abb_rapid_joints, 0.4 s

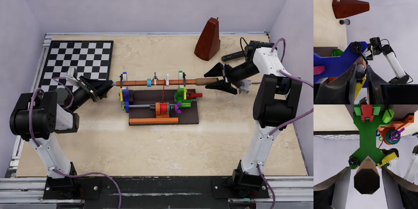R joints -8 117 93 -74 -44 80, 377 -209 138, 0 70 -71, -100 1 1, 50. L joints 3 109 27 85 48 -90, 371 178 140, 72 -69 3, -5 -1 100, 14. Camera -165 -13 957, 48 1 -88, 0 -100 -1
T_ROB_R: MoveAbsJ [-7.6,117.0,93.2,-73.5,-44.4,79.9], vmax, fine, tool0;
T_ROB_R: g_MoveTo 49.9;
T_ROB_L: MoveAbsJ [3.5,108.8,27.1,84.7,47.8,-89.8], vmax, fine, tool0;
T_ROB_L: g_MoveTo 14.1;

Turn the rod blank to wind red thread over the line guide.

T_ROB_R: MoveAbsJ [-6.3,116.8,93.3,-73.1,-44.0,79.8], vmax, fine, tool0;
T_ROB_R: g_MoveTo 50.0;
T_ROB_L: g_MoveTo 4.8;
